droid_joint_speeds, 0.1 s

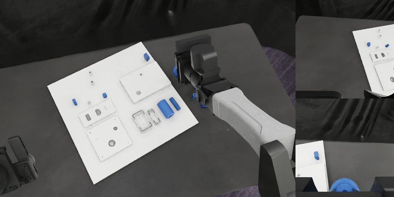R joints 2 112 76 3 3 1, 534 -242 81, 84 -2 -55, -2 -100 2, 30. L joints 1 74 72 -43 0 -1, 334 255 207, 71 1 -70, 2 -100 1, 73. Camera 159 -2 780, 40 -13 -91, -29 -96 1

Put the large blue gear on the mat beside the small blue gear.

[-0.43, -0.51, -0.53, 0.09, -0.08, -0.07, 0.73, 0.00, 0.00, 0.00, 0.00, 0.00, 0.00, 0.01]
